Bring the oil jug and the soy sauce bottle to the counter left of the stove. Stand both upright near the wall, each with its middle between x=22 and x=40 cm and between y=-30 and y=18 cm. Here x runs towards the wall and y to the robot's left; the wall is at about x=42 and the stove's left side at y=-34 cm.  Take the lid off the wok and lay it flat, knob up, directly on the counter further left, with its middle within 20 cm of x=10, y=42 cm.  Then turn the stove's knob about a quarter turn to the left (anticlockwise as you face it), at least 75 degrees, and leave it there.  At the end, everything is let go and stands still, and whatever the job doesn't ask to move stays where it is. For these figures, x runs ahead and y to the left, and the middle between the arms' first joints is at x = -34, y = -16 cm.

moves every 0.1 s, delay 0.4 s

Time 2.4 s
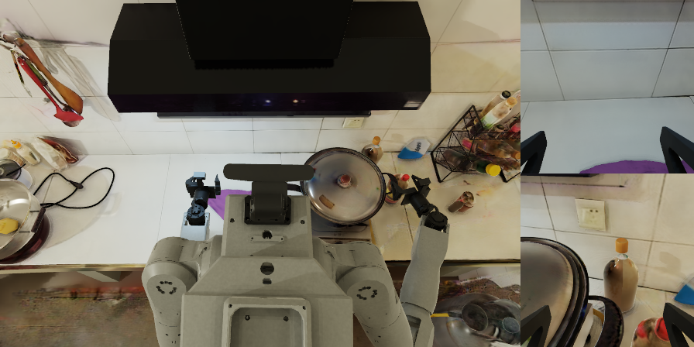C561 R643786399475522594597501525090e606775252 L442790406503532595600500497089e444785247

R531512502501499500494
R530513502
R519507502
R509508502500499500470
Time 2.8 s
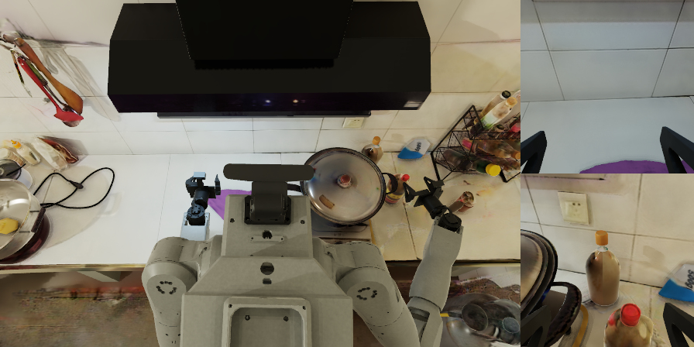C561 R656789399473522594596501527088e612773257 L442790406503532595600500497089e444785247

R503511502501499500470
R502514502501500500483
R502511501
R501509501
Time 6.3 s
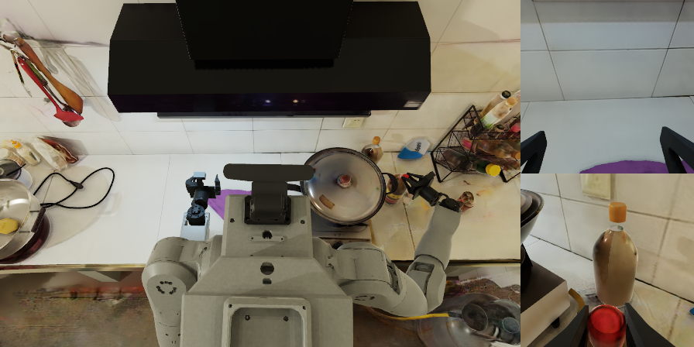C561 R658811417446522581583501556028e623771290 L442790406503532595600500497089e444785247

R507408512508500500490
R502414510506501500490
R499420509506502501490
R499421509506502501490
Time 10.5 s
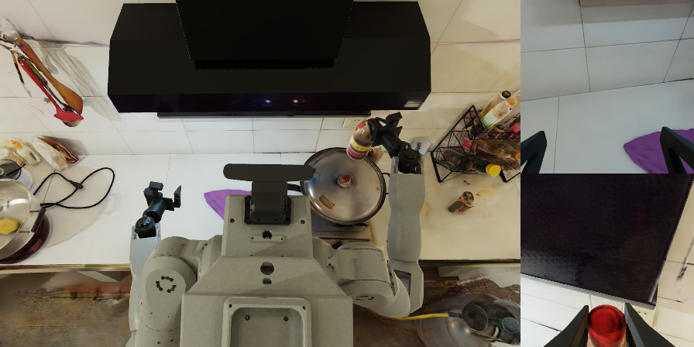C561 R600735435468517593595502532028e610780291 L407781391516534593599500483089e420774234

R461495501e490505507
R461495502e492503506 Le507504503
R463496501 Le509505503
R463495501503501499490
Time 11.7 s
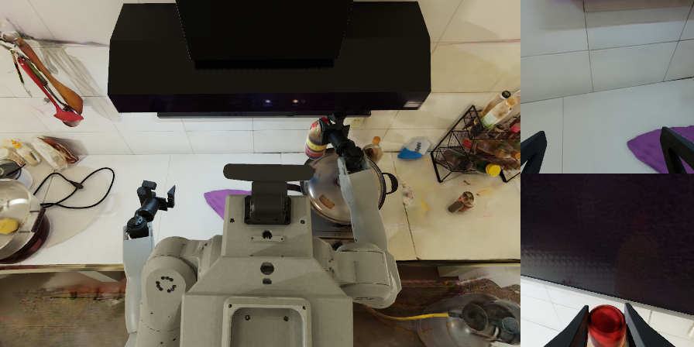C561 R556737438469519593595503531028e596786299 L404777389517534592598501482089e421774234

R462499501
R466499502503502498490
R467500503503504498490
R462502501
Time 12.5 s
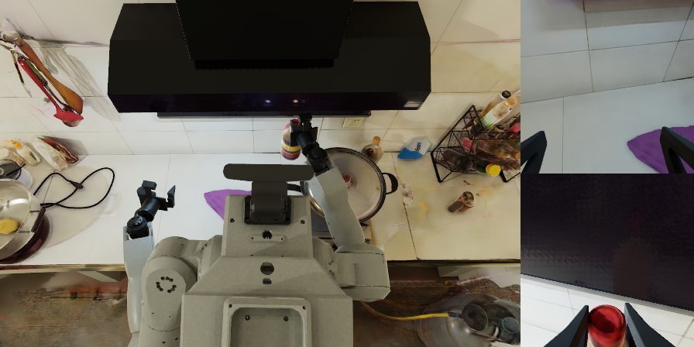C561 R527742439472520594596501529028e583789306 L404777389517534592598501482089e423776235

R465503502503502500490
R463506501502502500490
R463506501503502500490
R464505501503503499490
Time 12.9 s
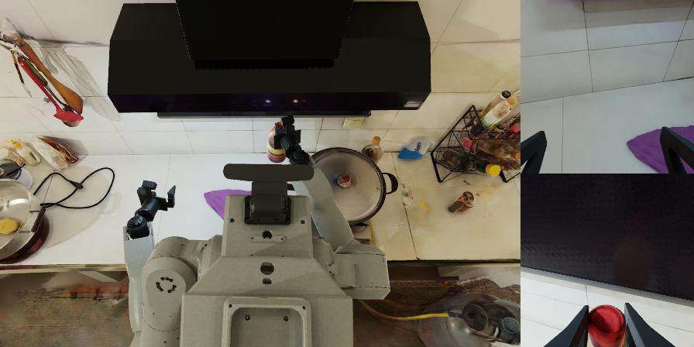C561 R515747440473521594596501527028e577790308 L404777389517534592598501482089e425776236

R464505501503502499490
R463505501504502499490e476500505
R463504501504502500490 Le506503503
R463504500503502499490 Le506503503
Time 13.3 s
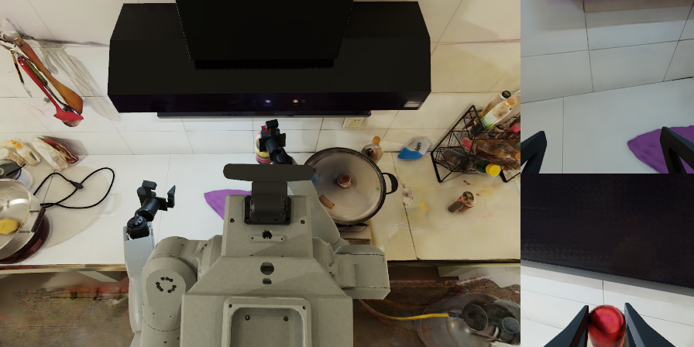C561 R501754441475522594597502526028e568791309 L404777389517534592598501482089e425776236

R462503500503503499490
R462502500504502499490
R460502500504501500490
R460503500503502499490
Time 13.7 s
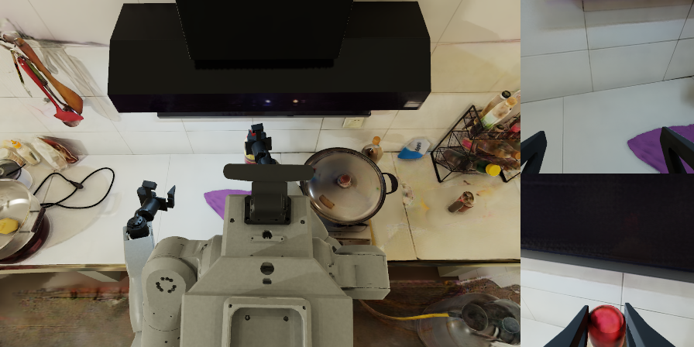C561 R488761442477523595597501524028e560792310 L404777389517534592598501482089e425777236

R462502500503502499490
R460501499504501499490e476496508
R459500499504501499490e478495510
R462500501504502499490
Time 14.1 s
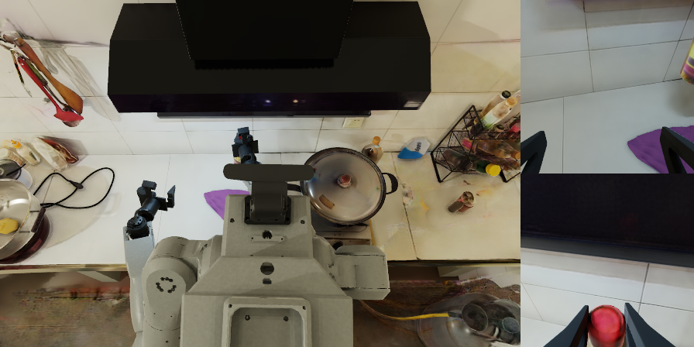C561 R476768443479524595598501521028e551791311 L404777389517534592598501482089e426777236

R459500499504501500490
R457500498504501499490
R458499498504501498490e474492510 Le504503503
R471492498504501499490e489494514 Le504503503
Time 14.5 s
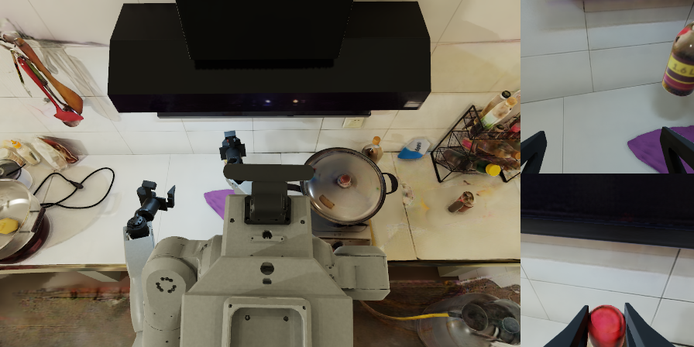C561 R465774443481525595598501519028e544790313 L404777389517534592598501482089e426777236

R472493499505500499490
R480489500506500499490e495495512 Le501501501
R477496501505501498490
R480493499505500498490e493495511 Le501501501
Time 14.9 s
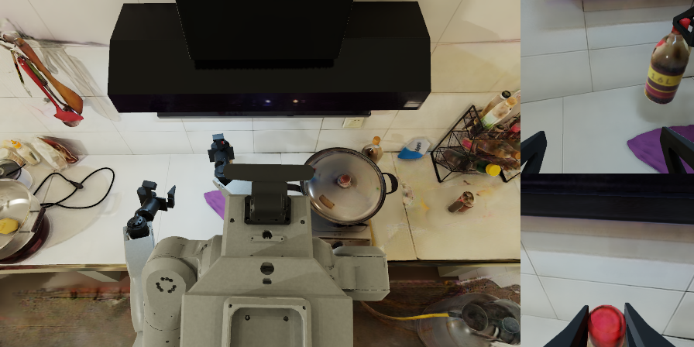C561 R453781444483526595599502517028e536788316 L404777389517534592598501481089e427777236

R473496497505500498490
R479489497505500499490e492494510 Le501501501
R475499498505499499490
R482494499505499499490e494495509 Le500501501
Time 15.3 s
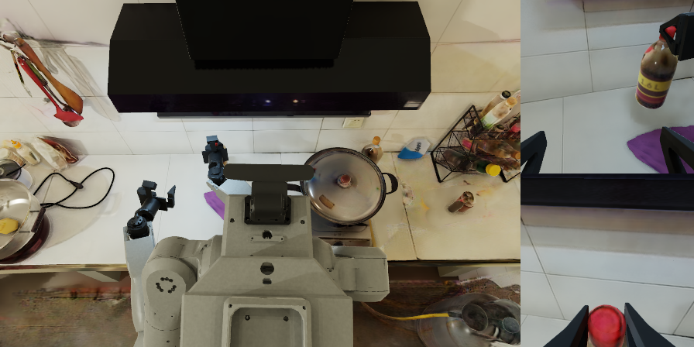C561 R448784445484526595599502516028e535787320 L404777389517534592598501482089e427778237

R479503499505499498490
R484496498505500498490e494495508 Le500501501
R480501499505500498490
R482493499505499498490e493495509 Le500501501
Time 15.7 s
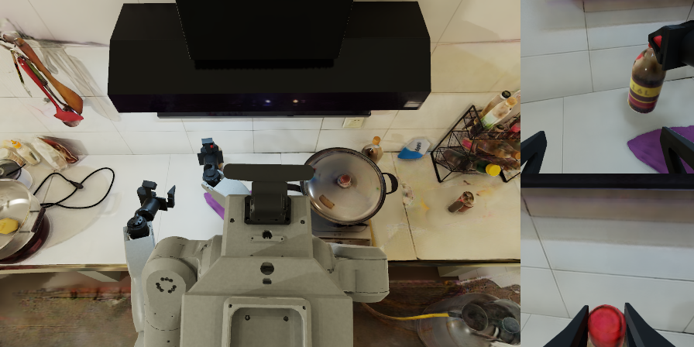C561 R442789445485526595599502515028e533785324 L404777389517534592598501482089e428778237

R482502499506498499490
R485495498506498499490e497496507 Le500501501
R487506499505499498490
R488499499505499498490e496496507 Le500501501
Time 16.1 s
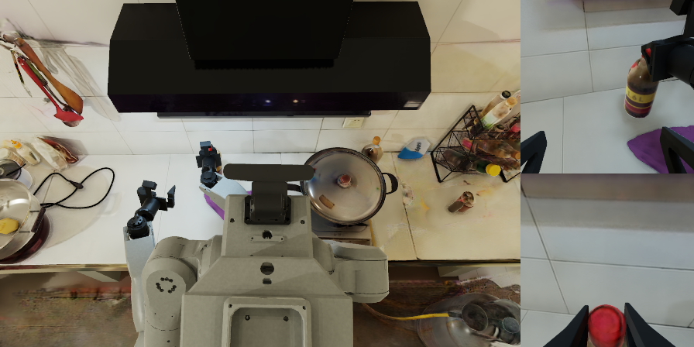C561 R440796446487527595599501513028e532784326 L404777389517534592598501482089e428778237

R486505500505498498490
R484506500506498498490
R485499499506498499490e493496505 Le500501501
R485501497505498498490
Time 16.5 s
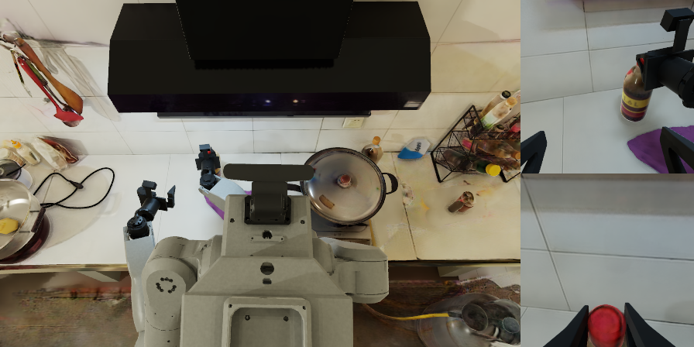C561 R439803447487527595599502513028e532783329 L404777389517534592598501482089e428778237

R485492498505497499490e496496506 Le500501501
R485494498506497499490
R486499497505497498490
R487499496504498497490e495497503 Le500501501
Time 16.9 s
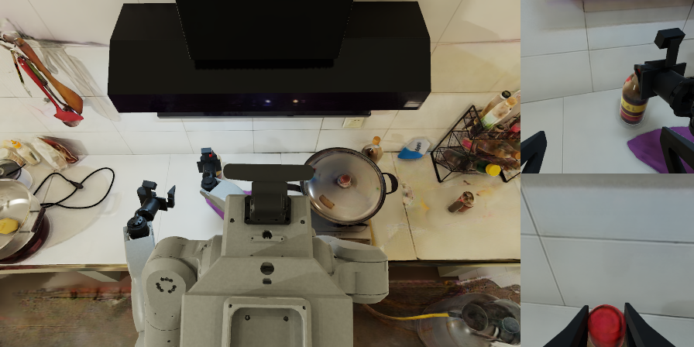C561 R439811448488527596599502512028e531782331 L404777389517534592598501482089e428778237

R487503494503497497490
R490506495503498497490
R490506493502497497538
R490506491501497497538
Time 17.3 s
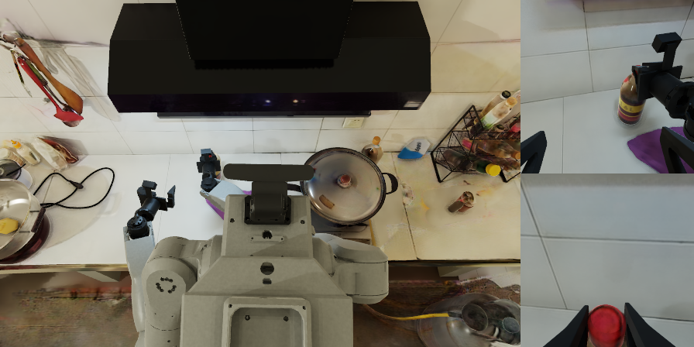C561 R438812449487524596599503513028e531781332 L404777389517534592598501482089e428778237

R491506491500497496534
R493508490500498496513
R493509490500498496500
R493509490500498496500
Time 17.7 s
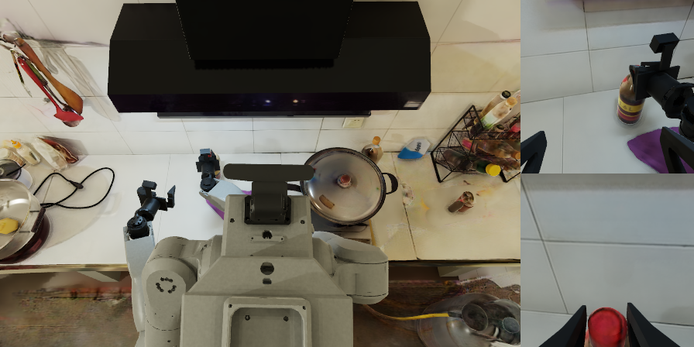C561 R437811450487521597599503513042e530780334 L404777389517534592598501482089e428778237

R495507492499499497500
R497506494
R500490493
R503473492
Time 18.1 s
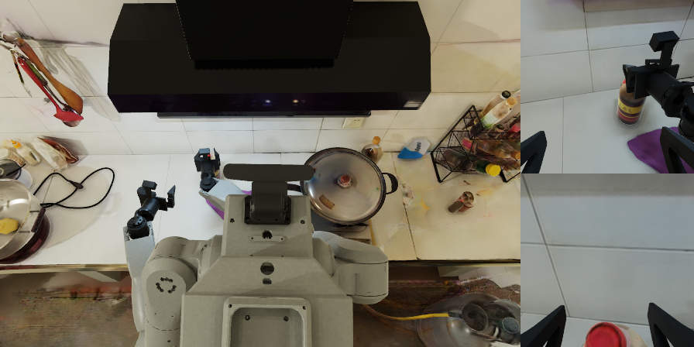C561 R436810450486520597599503514065e530780334 L404777389517534592598501482089e428778237

R504462493
R506474497
R506480496e505505491
R506483496e502506489
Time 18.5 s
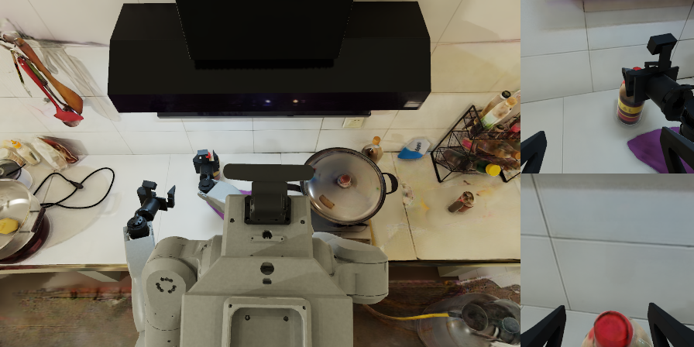C561 R435809448486522597599501514065e530780333 L404777389517534592598501482089e428778237

R503485493
R501488492
R502490495
R503492497
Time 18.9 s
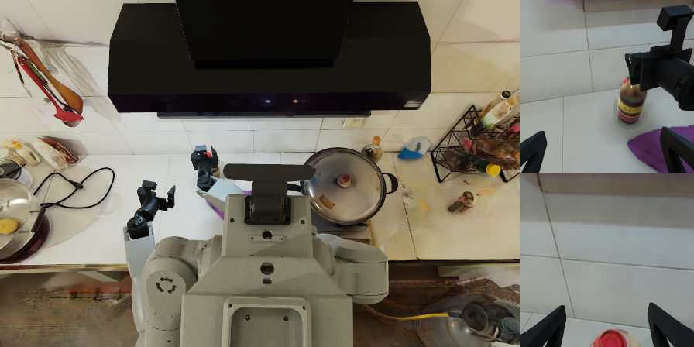C561 R436797446486521597599501515065e533782332 L404777389517534592598501482089e428778237

R503494498e497504489
R503494498e495504487
R502497495
R499494495
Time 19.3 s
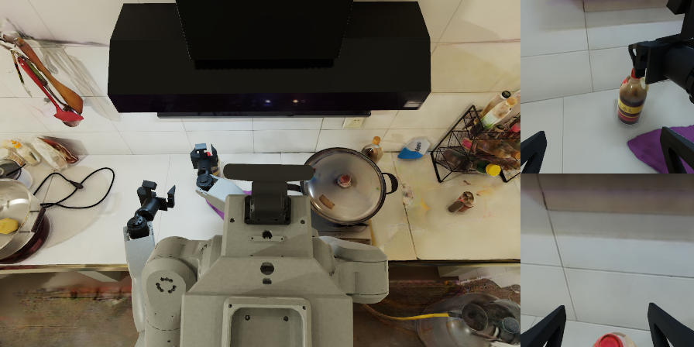C561 R436792444485521597599501515065e533783329 L404777389517534592598501482089e428778237

R499494497
R500496499
Re497501495
Re497501495
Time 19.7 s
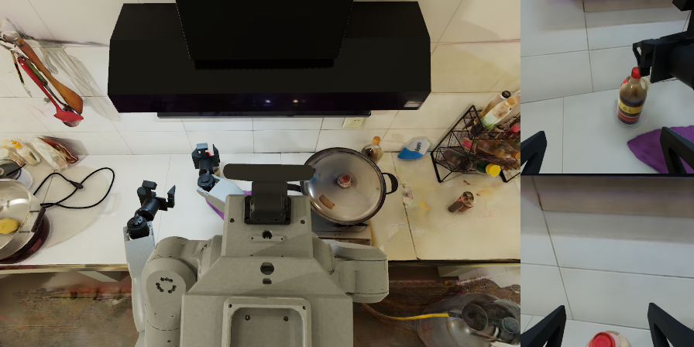C561 R438791443486521597599500514065e533784326 L404777389517534592598501482089e428778237

hold
hold
hold
hold
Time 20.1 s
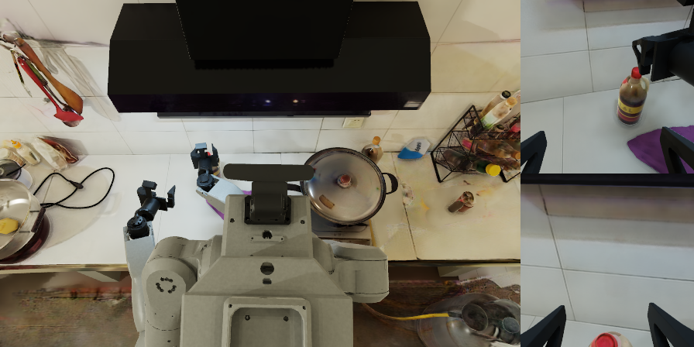C561 R437789442486521597599500515065e533784326 L404777389517534592598501482089e428778237

hold
R518486493
R535472486500501499500
R548467484
R552475487e526514469
R547485490e520513467
R541493490
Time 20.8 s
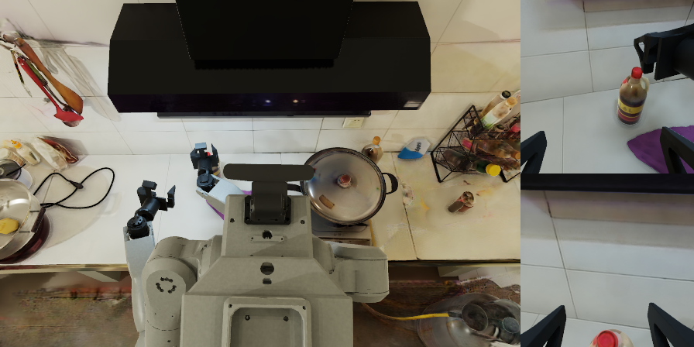C561 R441782439484521597599501516065e536786322 L404777389517534592598501482089e428778237

R530494490499497500500
R534497498500497500500
R540498503500498499500e523505483
R540499503500498499500e519505481
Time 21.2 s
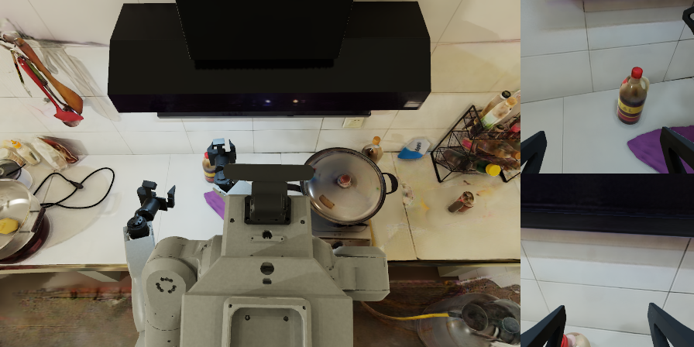C561 R459774436487521597599500513065e545790315 L404777389517534592598501482089e428778237

R536504499499498500500
R530504497499495500500
R536504502499497499500
R542502506500498498500
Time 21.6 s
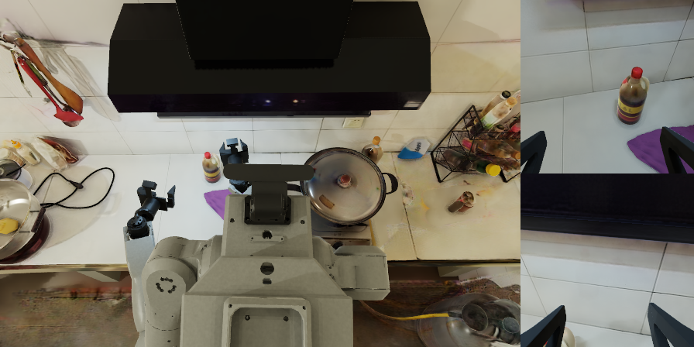C561 R472771436483520596599500517065e555792311 L404777389517534592598501482089e428778237

R538502504500496499500
R535502503500496499500
R538503503499497499500e530496492
R538503503499497499500e530496491
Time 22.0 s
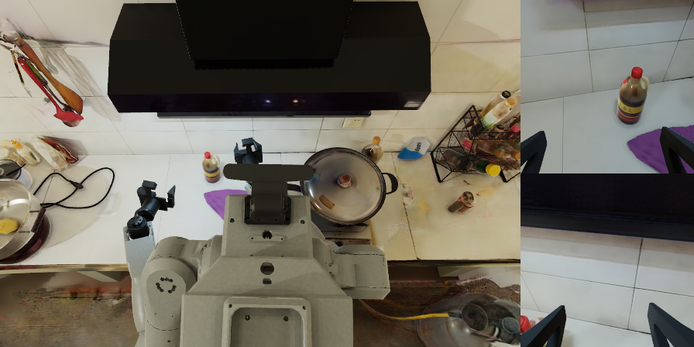C561 R484771436478522595597500523065e565792306 L404777389517534592598501482089e428778237

R536503502500497499500
R536503503500496499500
R538503503500496499500
R538501504500498499500
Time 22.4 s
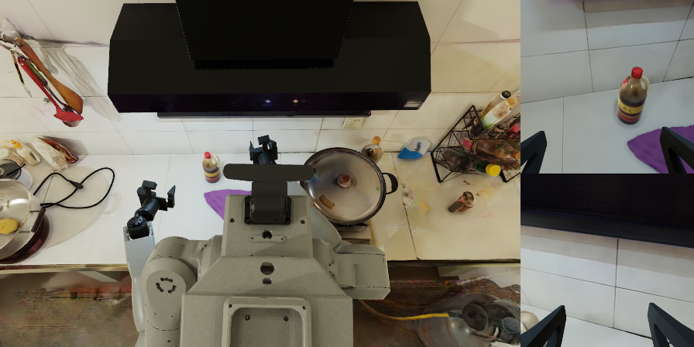C561 R499771437473522594596500528065e578790305 L404777389517534592598501482089e428778237

R537501504500498499500e528491492
R536502503499496500500
R535502502500496500500
R537503503500497499500
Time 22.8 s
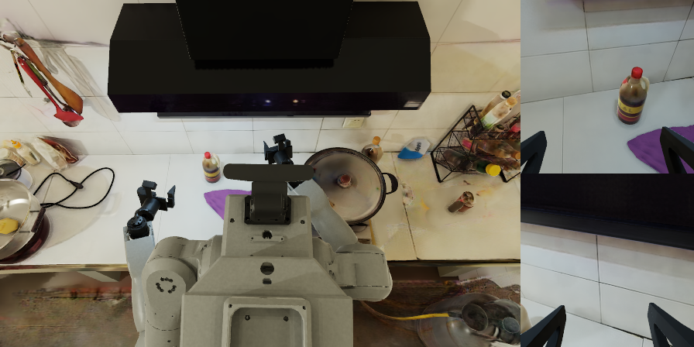C561 R512772438468523592594500533065e590788303 L404777389517534592598501482089e428778237

R539503503500497499500
R536503503500497499500
R537504504499497499500
R538504504499497499500
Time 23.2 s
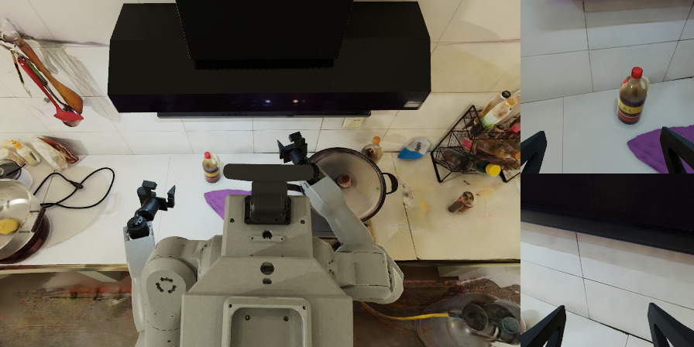C561 R526771439463523590592501538065e601784300 L404777389517534592598501482089e428778237

R537502504500497499500e520488493
R538504504500497499500e519488492
R537506503499497499500
R534506503499497499500
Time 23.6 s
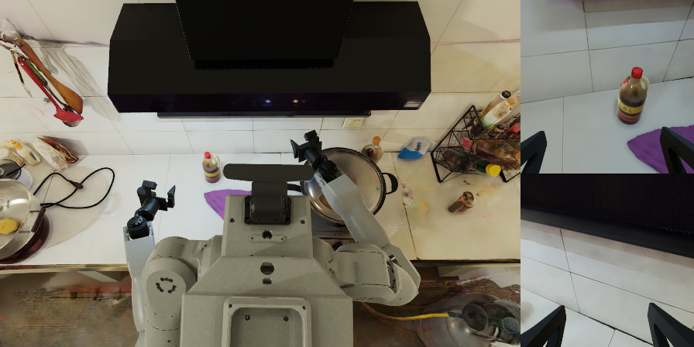C561 R539771440458523588590501543065e612778298 L404777389517534592598501482089e428778237

R537507503500497499500
R539505505500497500500
R538506505
R537507504500498499500
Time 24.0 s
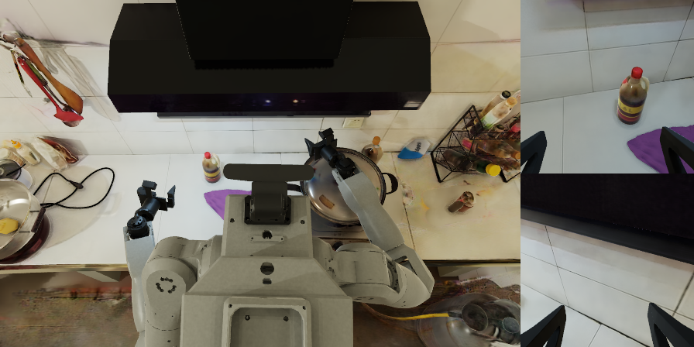C561 R553771442454524585588501548065e620773296 L404777389517534592598501482089e428778237

R537507503500497499500
R536509503499497499500
R538508505500498499500e509491499
R538508505500497499500e507493500
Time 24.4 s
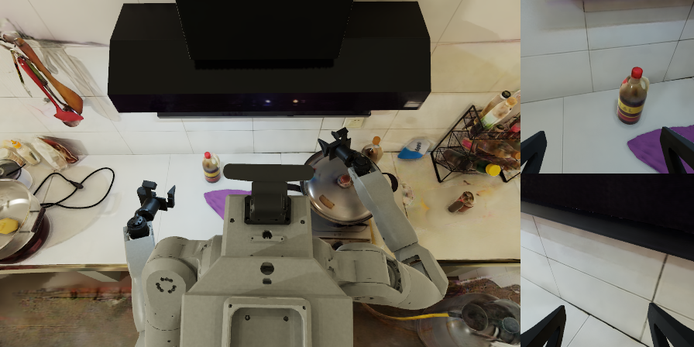C561 R567773443450524583586501551065e627767294 L404777389517534592598501482089e428778237

R537509505
R536510504500498500500
R537508504500497500500
R537508505500498499500
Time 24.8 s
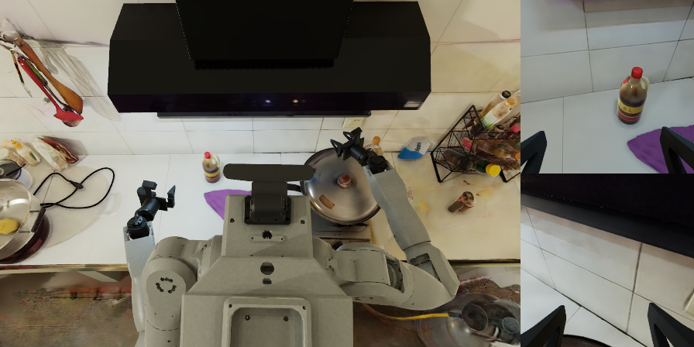C561 R581775444446524581583500556065e632763294 L404777389517534592598501482089e428778237

R539505506501498499500
R539503507501497500500
R537504507
R538505507500499499500
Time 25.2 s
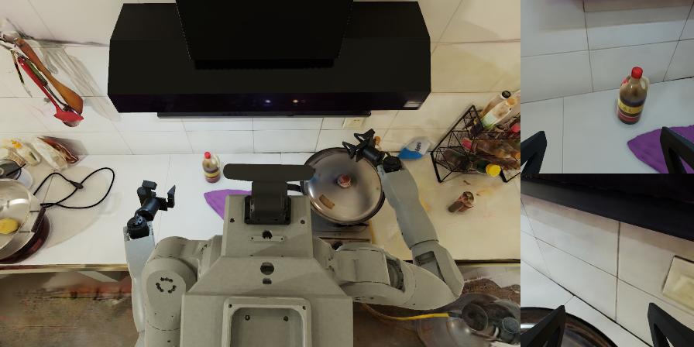C561 R594780445442525578580501559065e635760294 L404777389517534592598501482089e428778237

R537505505501497500500
R537503507501497500500
R538505508
R537507507501498499500
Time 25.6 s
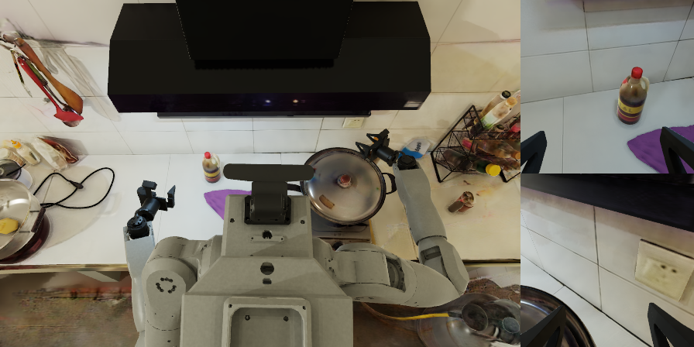C561 R608783446439525576578501562065e637757297 L404777389517534592598501482089e428778237

R535507506
R536510506501499500500e494502518
R533513505e492503520
R528515505500500500500
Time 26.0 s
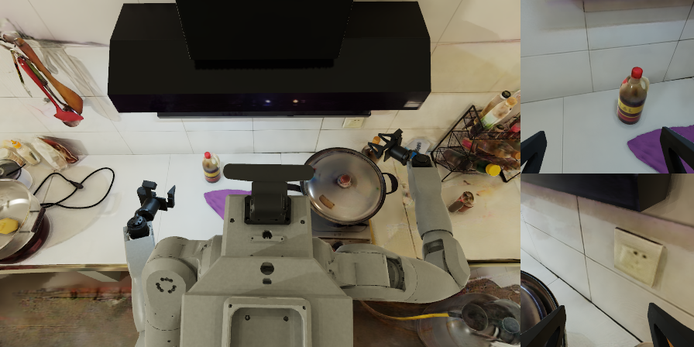C561 R622785447436524573575501566065e638755302 L404777389517534592598501482089e428778237

R516510503
R513508503501500500493
R512509502501499500493
R512511503
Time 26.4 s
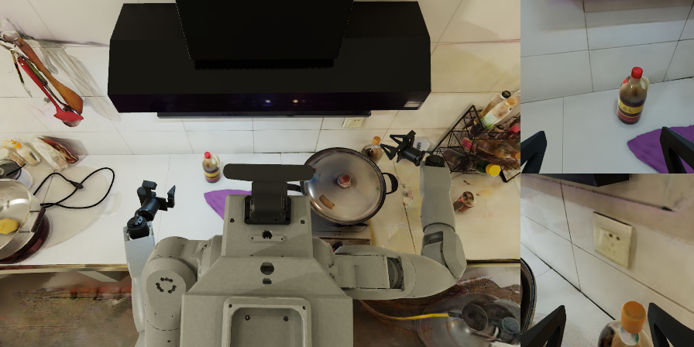C561 R636789448435524572574500567065e637755308 L404777389517534592598501482089e428778237

R509509502
R507506502
R506505501
R506505501
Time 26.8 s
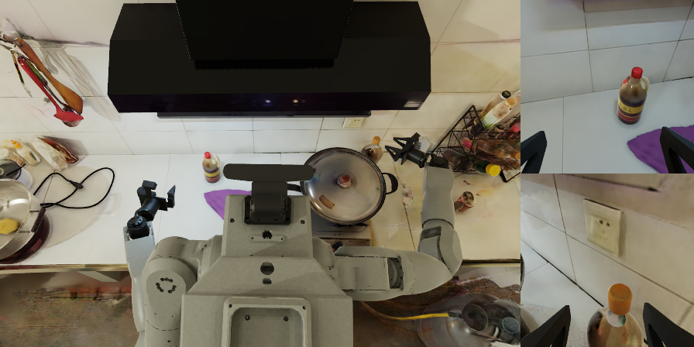C561 R642794448434524571573500568058e635755313 L404777389517534592598501482089e428778237

R505505501
R505505501
R504504501
R502502501
